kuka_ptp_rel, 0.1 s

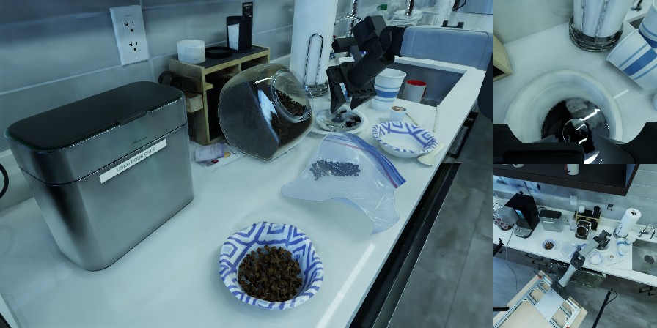R joints -5 141 136 -42 0 0, 607 -54 55, 68 -6 -73, -9 -100 0, 66. Camera 13 565 395, 74 -39 -54, -46 -89 0

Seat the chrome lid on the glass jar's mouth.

PTP_REL {A1 -0.02, A2 0.76, A3 0.86, A4 -0.07, A5 -0.02, A6 -0.01}
GRIP(66.0)
